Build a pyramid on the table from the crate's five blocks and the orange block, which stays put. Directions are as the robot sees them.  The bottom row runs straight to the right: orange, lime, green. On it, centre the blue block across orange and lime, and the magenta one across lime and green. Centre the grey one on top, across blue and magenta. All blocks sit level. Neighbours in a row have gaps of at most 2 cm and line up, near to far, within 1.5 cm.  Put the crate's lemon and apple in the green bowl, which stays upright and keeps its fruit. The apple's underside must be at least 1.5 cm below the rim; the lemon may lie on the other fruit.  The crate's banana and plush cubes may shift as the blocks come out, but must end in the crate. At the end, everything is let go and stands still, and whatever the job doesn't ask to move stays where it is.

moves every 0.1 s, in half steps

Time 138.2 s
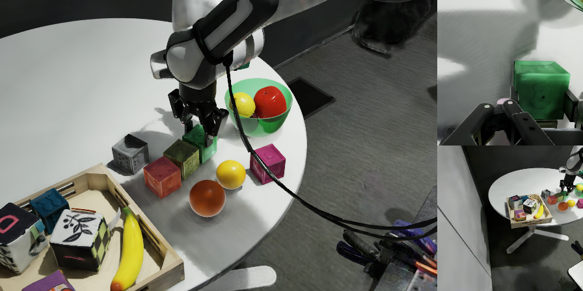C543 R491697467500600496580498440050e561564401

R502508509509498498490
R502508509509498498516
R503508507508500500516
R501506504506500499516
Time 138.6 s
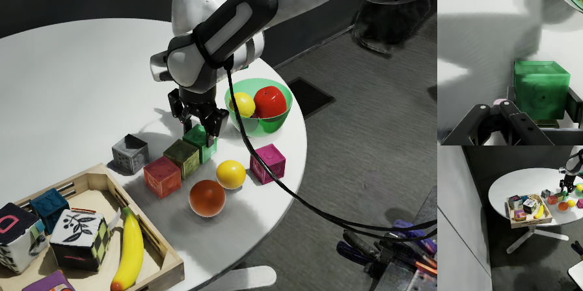C543 R491698468500600499581499442061e560564401

R502504502502502498510
hold
hold
hold
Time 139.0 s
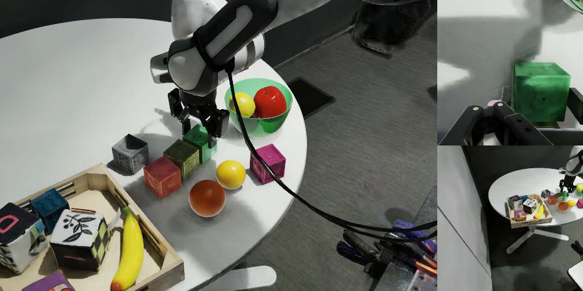C543 R491698468500600500581499441066e560564401

hold
R503482497
R506464491
R493430484500510500500
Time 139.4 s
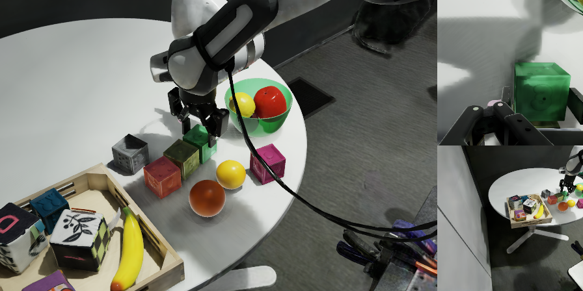C543 R491697468500600500580500440066e560563400

R483398474500522500500
R456382451496540499500
R434380428494556499500
R416398411492570500500
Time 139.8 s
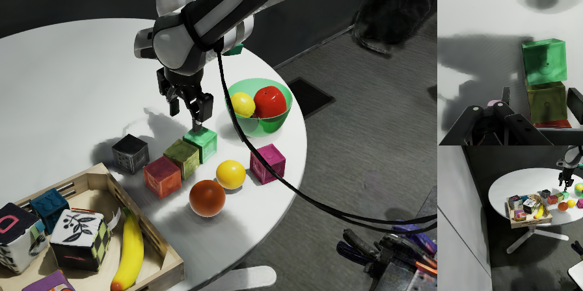C543 R482683465499600502566502425066e559556395

R408418407492578500500
R408442409492582500500
R409458414492586500500
R409470420491588502506
